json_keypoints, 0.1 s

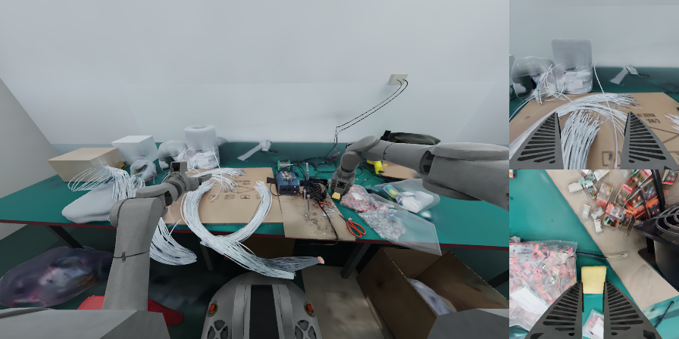R 545 -464 19, 33 -23 -92, 57 82 0, 35. L 499 318 180, 94 1 -35, 1 -100 0, 118. Base. Camera -118 23 573, 86 1 -50, 0 -100 -1
{"right": {"points": [505.5, -436.5, 128.9, 529.4, -486.6, 18.9, 561.0, -441.3, 19.0]}, "left": {"points": [386.6, 317.0, 221.6, 499.6, 248.6, 179.9, 498.7, 387.0, 180.3]}, "base": [0.0, 0.0, 0.000]}

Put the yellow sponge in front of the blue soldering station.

{"right": {"points": [500.4, -436.3, 139.6, 524.9, -484.8, 29.8, 552.9, -444.4, 29.2]}, "left": {"points": [386.6, 316.9, 221.5, 499.7, 248.6, 179.8, 498.7, 387.1, 180.2]}}
